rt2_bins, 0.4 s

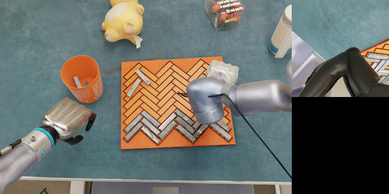R 436 -104 16, -4 54 -84, 94 -26 -21, 20, tips -30 98 105, -50 120 129, -52 80 88, -62 79 67, -76 79 55. L 265 219 87, -18 -29 -94, 86 -51 0, 18, tips 16 97 108, 39 119 132, 41 76 89, 54 80 72, 68 78 57. Camera -3 -3 862, 44 8 -90, 5 -100 -6

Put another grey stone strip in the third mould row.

0 129 128 128 128 128 127 255 129 129 125 128 125 127 128 128 128 128 128 128 128 128 128 128 128 128 128 128 128 201 128 128 128 128 128 128 128 128 128 128 128 128 128 128 128
